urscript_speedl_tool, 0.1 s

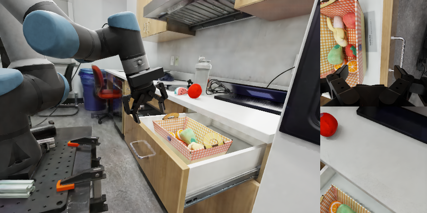R -20 169 499, 30 94 16, -83 34 -44, 85. Camera 175, 2 26 97, 100 -7 0

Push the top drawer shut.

speedl(in_tool([0.001, 0.017, 0.055, 0.06, -0.01, 0.00]), a=5)
rq_move(0)
